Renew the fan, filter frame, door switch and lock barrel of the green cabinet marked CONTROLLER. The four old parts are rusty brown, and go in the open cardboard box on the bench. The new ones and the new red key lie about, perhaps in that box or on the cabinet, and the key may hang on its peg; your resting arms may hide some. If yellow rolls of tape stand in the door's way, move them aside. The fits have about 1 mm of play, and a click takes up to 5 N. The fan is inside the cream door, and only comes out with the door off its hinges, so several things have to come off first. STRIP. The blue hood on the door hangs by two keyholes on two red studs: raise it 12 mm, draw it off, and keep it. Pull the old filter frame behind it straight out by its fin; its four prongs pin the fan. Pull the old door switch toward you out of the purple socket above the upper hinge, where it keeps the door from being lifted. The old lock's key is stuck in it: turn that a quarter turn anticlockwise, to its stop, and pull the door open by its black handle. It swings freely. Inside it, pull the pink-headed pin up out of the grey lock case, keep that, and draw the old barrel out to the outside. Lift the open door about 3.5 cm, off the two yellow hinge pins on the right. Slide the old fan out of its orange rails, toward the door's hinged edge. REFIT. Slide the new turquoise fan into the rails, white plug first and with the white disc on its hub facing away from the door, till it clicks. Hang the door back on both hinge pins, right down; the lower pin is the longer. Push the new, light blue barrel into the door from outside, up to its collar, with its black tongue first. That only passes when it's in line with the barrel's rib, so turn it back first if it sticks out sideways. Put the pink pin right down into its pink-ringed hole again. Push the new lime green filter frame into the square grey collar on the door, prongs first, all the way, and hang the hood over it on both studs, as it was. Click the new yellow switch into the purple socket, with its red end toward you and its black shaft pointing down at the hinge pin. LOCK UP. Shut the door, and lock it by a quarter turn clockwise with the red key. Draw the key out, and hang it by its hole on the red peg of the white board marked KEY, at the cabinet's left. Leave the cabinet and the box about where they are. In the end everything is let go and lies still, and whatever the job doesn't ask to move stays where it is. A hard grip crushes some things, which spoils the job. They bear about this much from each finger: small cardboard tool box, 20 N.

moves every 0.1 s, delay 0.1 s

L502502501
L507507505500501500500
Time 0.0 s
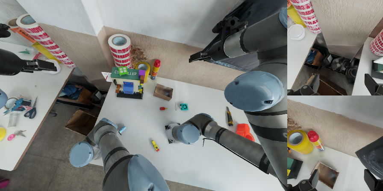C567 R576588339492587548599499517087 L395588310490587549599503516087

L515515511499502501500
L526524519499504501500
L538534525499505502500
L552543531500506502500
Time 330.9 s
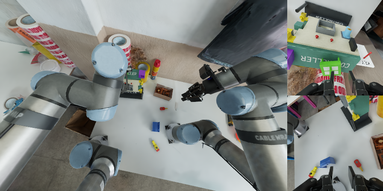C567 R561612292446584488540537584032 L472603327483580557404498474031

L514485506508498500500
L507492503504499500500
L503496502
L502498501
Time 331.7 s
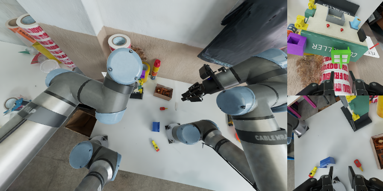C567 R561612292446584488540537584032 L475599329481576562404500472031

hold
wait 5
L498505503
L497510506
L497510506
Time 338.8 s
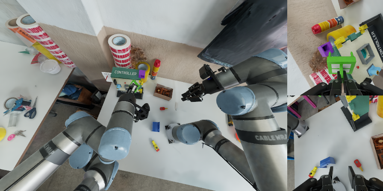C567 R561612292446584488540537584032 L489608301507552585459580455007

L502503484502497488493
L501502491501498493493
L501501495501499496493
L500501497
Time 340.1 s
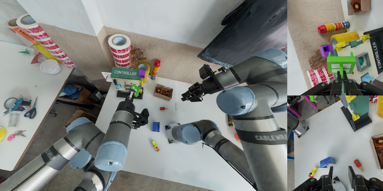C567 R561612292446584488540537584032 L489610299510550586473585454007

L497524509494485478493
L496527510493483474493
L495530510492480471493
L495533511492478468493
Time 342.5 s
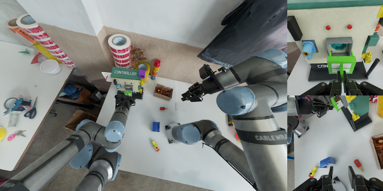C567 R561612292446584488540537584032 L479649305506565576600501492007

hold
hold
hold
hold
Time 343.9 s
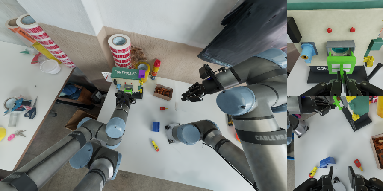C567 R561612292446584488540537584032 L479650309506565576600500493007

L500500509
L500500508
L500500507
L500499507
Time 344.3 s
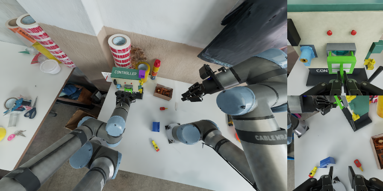C567 R561612292446584488540537584032 L479650311506564576600499493007

L500499506
L500499505
L500499504
L500500504
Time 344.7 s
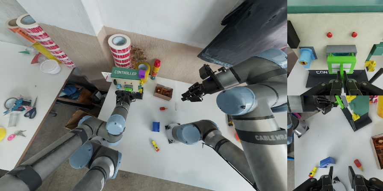C567 R561612292446584488540537584032 L479650313506564576600499493007

L500500504
L500500504
L500500504
L500499504
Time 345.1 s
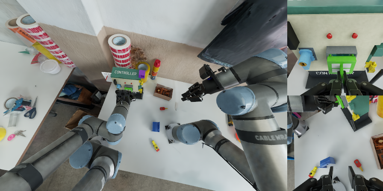C567 R561612292446584488540537584032 L479650314506564576600499493007

L500499504
L501499505
L500500504
L500500504
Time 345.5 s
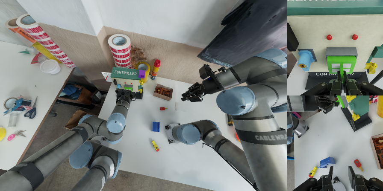C567 R561612292446584488540537584032 L479650314506564576600499493007

L500500504
L500500503
L500500503
hold
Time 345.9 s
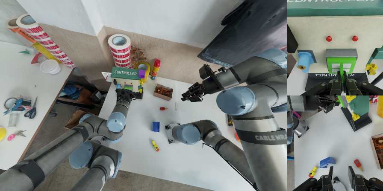C567 R561612292446584488540537584032 L479650315506564577600499493007

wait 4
L500500501
L500500503
L500500503
L500500504
L500500504
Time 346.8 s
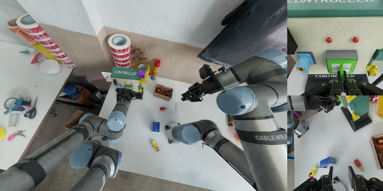C567 R561612292446584488540537584032 L479650316506564577600499493007

L500500504
L500500504
L501500504
L500500503
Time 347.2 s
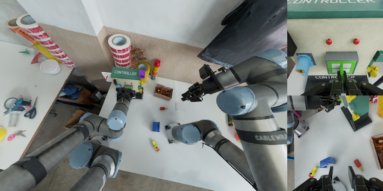C567 R561612292446584488540537584032 L480650317506564577600499493007

L500500503
L500500503
L500500503
L501500504
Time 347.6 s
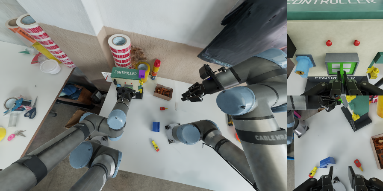C567 R561612292446584488540537584032 L480650318506564577600499493007

L501500503
L501500503
L500500503
L500500503
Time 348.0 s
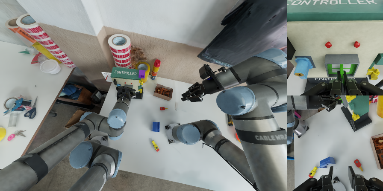C567 R561612292446584488540537584032 L480650319506564577600499493007

L500500502
hold
hold
hold
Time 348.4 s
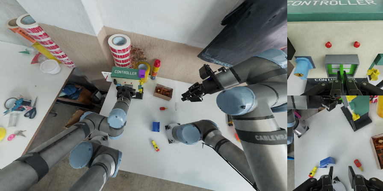C567 R561612292446584488540537584032 L480649319506564577600499493007

hold
L500501500500501500514
L500501500500501500512
L500501500499501500512
L500501500499500500512
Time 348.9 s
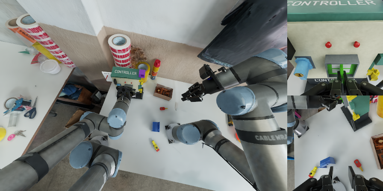C567 R561612292446584488540537584032 L480649320507564577600499492013

L500501499499500500505
hold
hold
hold
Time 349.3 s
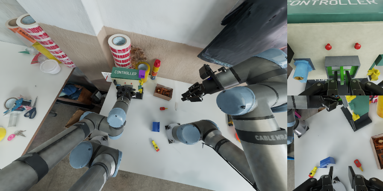C567 R561612292446584488540537584032 L480650319506564576600499492019

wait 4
L500496496
L499493491
L499492490
L498490487500501499500
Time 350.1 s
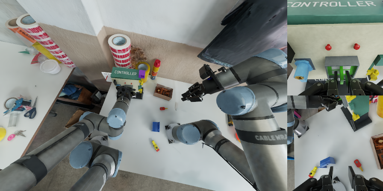C567 R561612292446584488540537584032 L480648318507564576600499492019

L497490484500502498500
L497488483500503498500
L497487482502506495500
L498487482503509492500
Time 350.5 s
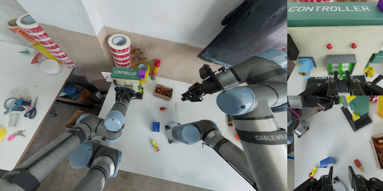C567 R561612292446584488540537584032 L479645315509564576600497490019

L499488485504511491500
L501488487505512490500
L501492491504509493500
L501495494503506495500
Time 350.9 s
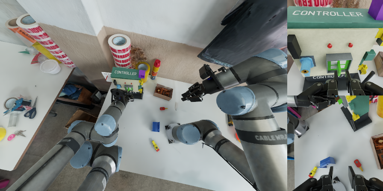C567 R561612292446584488540537584032 L479642311521560577598490481019

L501498496502504497500
L500500498
hold
hold
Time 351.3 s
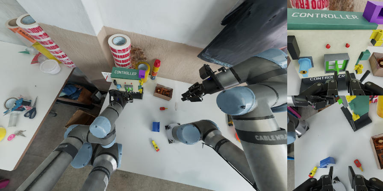C567 R561612292446584488540537584032 L480641310525558578597488478018

hold
L502502499500501501500
L507506496499505503500
L516512491497510506500
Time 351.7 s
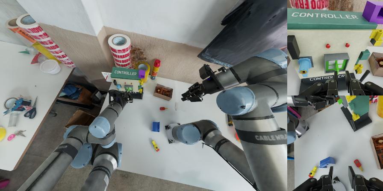C567 R561612292446584488540537584032 L480642310526558577597489476018

L527520484495518509500
L538528476493525511500
L547533467493533513500
L554537458492539514500
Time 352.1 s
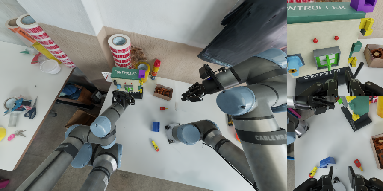C567 R561612292446584488540537584032 L486647306532563570593494463018

L559540449493545515500
L561541441493549514500
L561540433494552513500
L560538427495554510500
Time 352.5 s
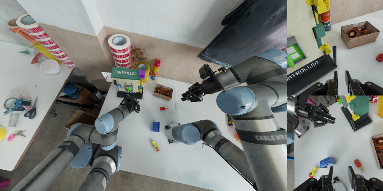C567 R561612292446584488540537584032 L501657294547572551572501431018

L556534423496554508500
L552530421497553505500
L546525422498551502500
L540520425498547500500
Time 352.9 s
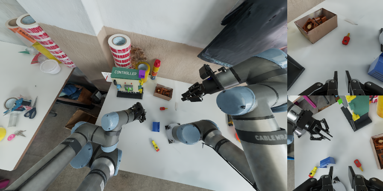C567 R561612292446584488540537584032 L515665276560577524535502406018

L533515431498542498500
L527511440499536497500
L521507451499529497500
L515505464499521497500
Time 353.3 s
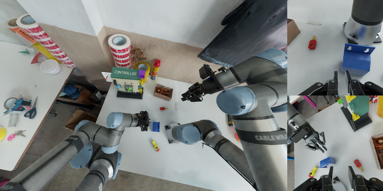C567 R561612292446584488540537584032 L523668259566575500499500400018

L509503476499513498500
L505502486500507499500
L503501493500504500500
L501501496
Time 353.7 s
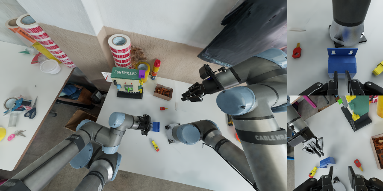C567 R561612292446584488540537584032 L525669255567574494491500400018

L501501498
hold
hold
hold
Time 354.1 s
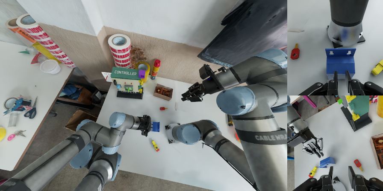C567 R561612292446584488540537584032 L525669254567574494490500400018

hold
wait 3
L501502499
L502504499
L505507498500500500540
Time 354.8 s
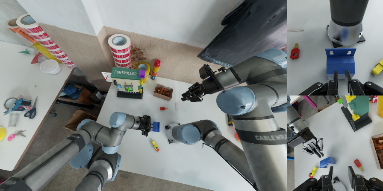C567 R561612292446584488540537584032 L525669255566575494490500400018

L507510498500500500540
L508511497500500500540
L509512497500500500540
L510512498500500500540
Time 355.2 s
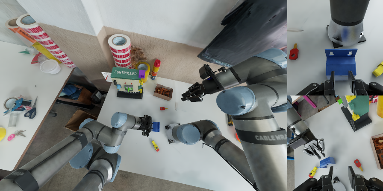C567 R561612292446584488540537584032 L527671254566575494490500400045

L510512498500500500540
L511513498500500500529
L512514498500500500528
L513515498500500500519
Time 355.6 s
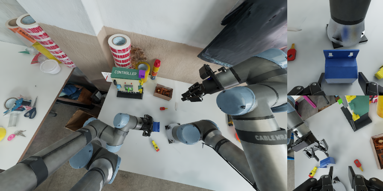C567 R561612292446584488540537584032 L529674254566575494490500400081

L514516499500500500506
L513514499
L512514499
L512513498
